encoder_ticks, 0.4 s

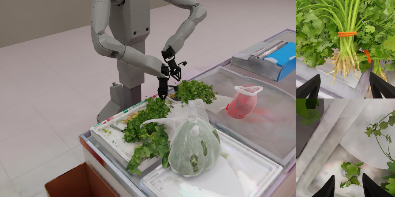R joints -60 -36 104 88 -103 -49 -43, 505 -121 48, 13 -10 -99, 60 -78 16, 40. L joints 58 42 -112 -109 120 -41 -59, 446 103 101, 59 7 -81, 47 -84 27, 68. Torso joints -37. Base. Camera 1555 -1197 1082, -62 55 -56, 67 75 0
1370,1638,3233,3051,881,1488,1558,40,2708,2524,778,805,3412,1582,1375,68,-37,0,0,2048

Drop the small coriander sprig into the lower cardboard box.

1411,1640,3201,3025,928,1479,1581,40,2708,2524,778,805,3412,1582,1375,68,-37,0,0,2048
